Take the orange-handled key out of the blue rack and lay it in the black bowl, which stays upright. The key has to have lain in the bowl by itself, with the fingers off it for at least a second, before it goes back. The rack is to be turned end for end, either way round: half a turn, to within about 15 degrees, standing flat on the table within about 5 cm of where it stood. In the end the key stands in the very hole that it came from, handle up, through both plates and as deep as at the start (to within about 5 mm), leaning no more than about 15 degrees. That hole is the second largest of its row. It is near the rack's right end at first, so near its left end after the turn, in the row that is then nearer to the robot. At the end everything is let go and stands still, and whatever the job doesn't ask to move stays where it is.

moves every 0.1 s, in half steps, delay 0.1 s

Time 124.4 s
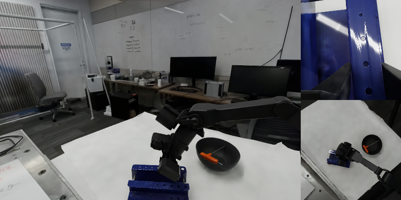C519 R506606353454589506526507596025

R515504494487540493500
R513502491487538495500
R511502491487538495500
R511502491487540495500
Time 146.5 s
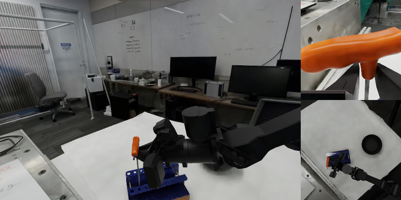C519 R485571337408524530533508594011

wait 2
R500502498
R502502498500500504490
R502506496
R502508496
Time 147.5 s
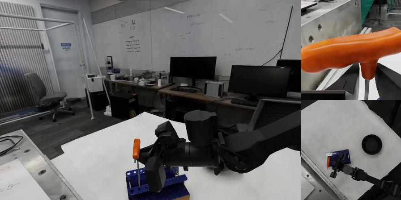C519 R486573336407522530533508594011

R498508500
R500506500
R500510498
R500512500
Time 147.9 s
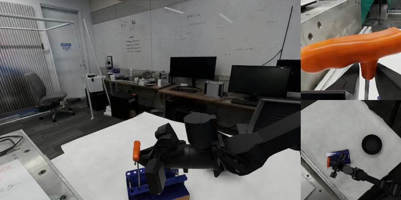C519 R485574336407522530533509594011

R500510500
R500512500
R500508502
R498508500
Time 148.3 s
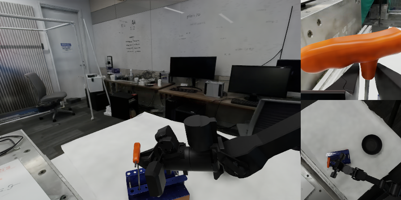C519 R485576336407522530533509594011

R500510498
R500508500
R500508500
R500510502
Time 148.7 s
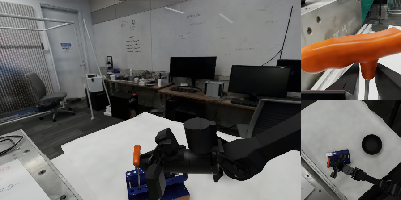C519 R485578336407522530533508594011

R500510500
R500510500
R500508500
R500510500
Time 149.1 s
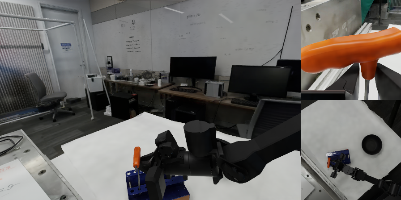C519 R485579336407522530533508594011

R500510502
R500512500
R500510502
R500506500
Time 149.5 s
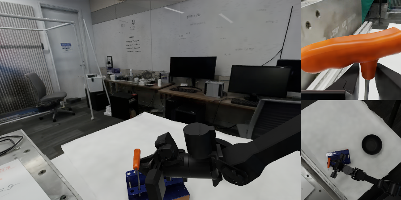C519 R485581336407522530533508594011

R500506500
R500508498
R500510500
R500510500
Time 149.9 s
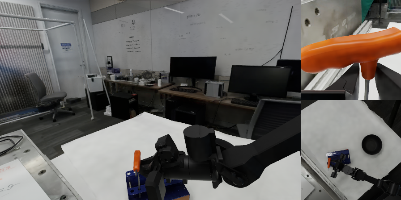C519 R485583336407522530533508594011

R500508502
R502508502
R500508500
R500512500
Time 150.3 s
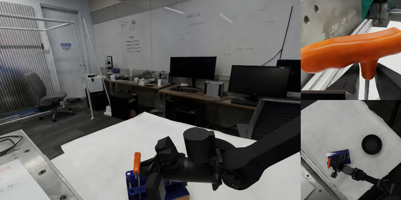C519 R485584336407522530533508594011

R502510502
R500508500
R498508498
R500510500
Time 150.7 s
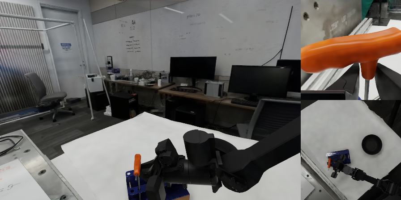C519 R485586335407522530533508594011

R500510500
R500508498
R500510498502500500490
R500508498
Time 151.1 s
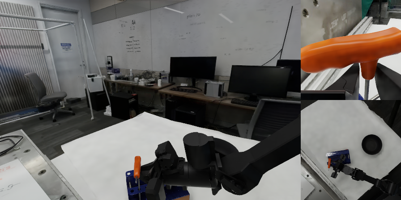C519 R485587335407522530533508594011

R500510498504500498490
R500508500
R500510498504500498490
R500512496
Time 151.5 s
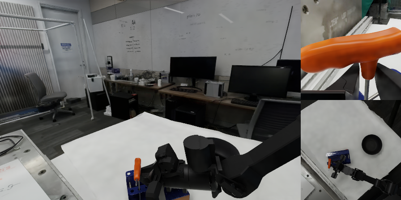C519 R485589335407522530533506594011

R500510498504500500490
R500510498504500500490
R500510500
R500510498504502498490
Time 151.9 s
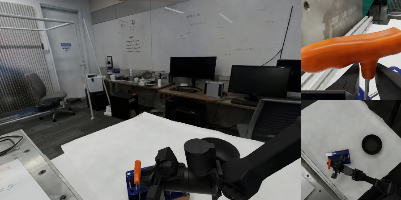C519 R485590334407521531532504594011

R500510498
R500512496504500498490
R500510500
R500510500
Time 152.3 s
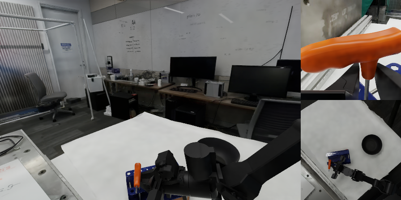C519 R485592334407521532533502594011

R500510500
R500506500
hold
hold
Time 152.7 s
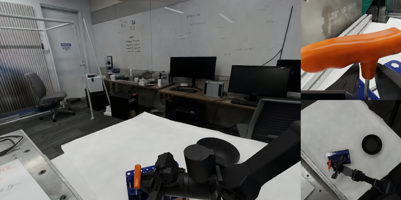C519 R485593334407520532533502594011

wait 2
R500502500500500500518
R500502500500500500518
R500498502500500500517
hold
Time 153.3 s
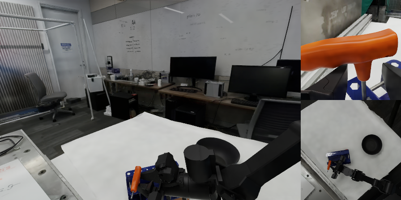C519 R485593334408521532533502594028

hold
hold
hold
R510498497
R523498492
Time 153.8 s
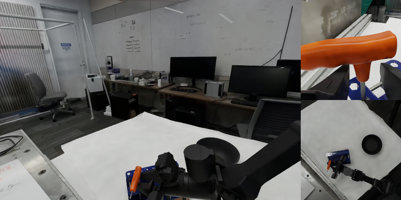C519 R487593334408521532533502594027

R529496491
R527496491
R527494491500500500509
R525488491500500500509
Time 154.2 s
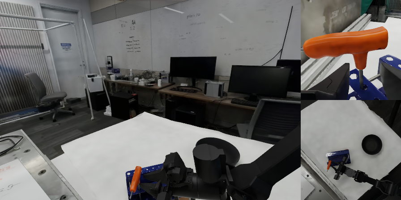C519 R491592332407521532533502594033

R525488493
R523490492
R534476488500500500505
R542464484
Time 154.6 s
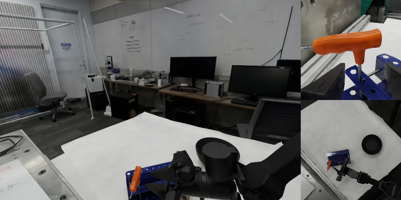C519 R497589330408521532533501594038

R542456486
R536460486
R519476490
R506494497
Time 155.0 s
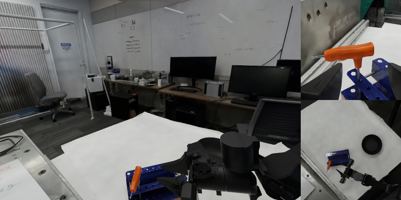C519 R503580328407520532533501594041

hold
hold
hold
hold
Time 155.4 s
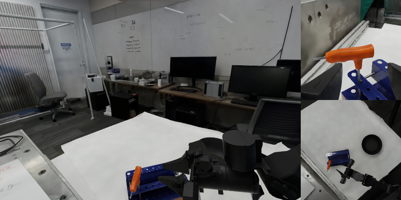C519 R503580328407520532533501594041

hold
hold
hold
hold
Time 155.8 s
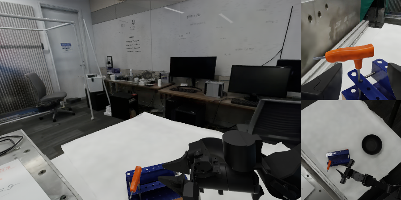C519 R503580328407520532533501594041

hold
hold
hold
hold
